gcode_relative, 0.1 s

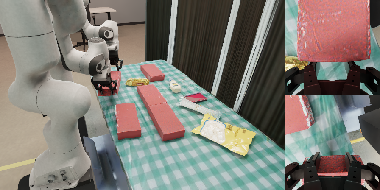R 224 124 104, 8 21 -97, -93 37 0, 45. L 319 362 107, -8 -22 -97, -93 37 -1, 45. Camera 98 -792 654, 30 79 -53, 94 -35 0

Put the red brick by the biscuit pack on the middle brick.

T1 G91 G1 X17.5 Y-9.6 Z-0.2 A0.0 B0.0 C1.4 S45.4
T2 G91 G1 X12.9 Y-7.7 Z0.1 A0.0 B0.1 C1.4 S45.5
